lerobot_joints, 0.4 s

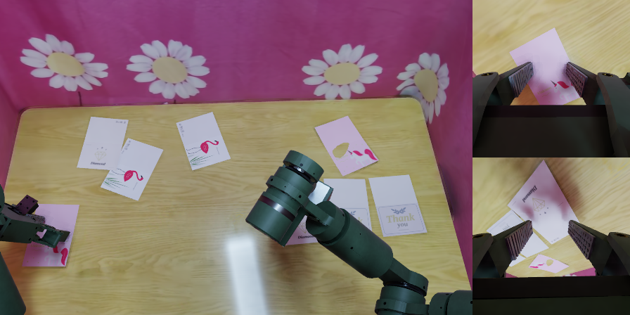R joints -74 122 -149 94 -22 -131 88, 380 -138 51, 20 -16 -97, 62 78 -1, 61. L joints -103 -104 93 -129 6 129 34, 390 402 20, 21 -15 -97, -56 -83 0, 59. Camera 54 36 929, 46 -4 -89, -10 -100 0
{"right_j1.pos": -74.1, "right_j2.pos": 122.3, "right_j3.pos": -148.8, "right_j4.pos": 93.9, "right_j5.pos": -21.8, "right_j6.pos": -131.1, "right_j7.pos": 88.4, "right_grip.pos": 71, "left_j1.pos": -102.6, "left_j2.pos": -103.6, "left_j3.pos": 93.1, "left_j4.pos": -128.5, "left_j5.pos": 6.3, "left_j6.pos": 128.9, "left_j7.pos": 34.0, "left_grip.pos": 70}

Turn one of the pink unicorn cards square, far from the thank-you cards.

{"right_j1.pos": -74.1, "right_j2.pos": 122.3, "right_j3.pos": -148.8, "right_j4.pos": 93.9, "right_j5.pos": -21.8, "right_j6.pos": -131.1, "right_j7.pos": 88.4, "right_grip.pos": 71, "left_j1.pos": -101.5, "left_j2.pos": -104.1, "left_j3.pos": 93.4, "left_j4.pos": -128.6, "left_j5.pos": 7.4, "left_j6.pos": 127.8, "left_j7.pos": 33.1, "left_grip.pos": 70}
